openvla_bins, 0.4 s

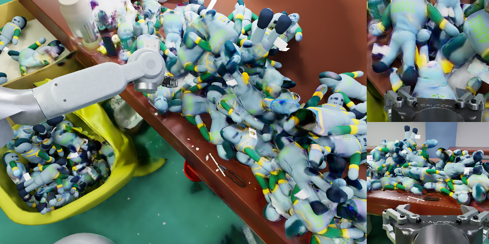R 22 336 541, 54 -60 60, 83 51 -24, 101. L -87 -136 878, 2 0 100, 100 3 -2, 91. Camera 785, -1 -43 -90

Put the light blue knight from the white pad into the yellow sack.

128 128 128 128 128 128 255 129 131 138 128 128 128 229
